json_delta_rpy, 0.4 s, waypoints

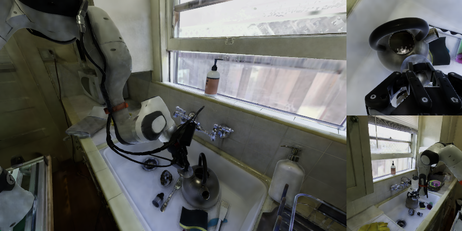R 557 -192 23, 25 -39 -89, -86 -51 -2, 31. Camera 236 -464 501, 58 67 -46, 76 -65 2

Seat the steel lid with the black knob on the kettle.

{"arm": {"position": {"x": 17.2, "y": 2.7, "z": -1.6}, "rotation": {"roll": -3.7, "pitch": -0.8, "yaw": 9.7}, "grip": 0.00}}
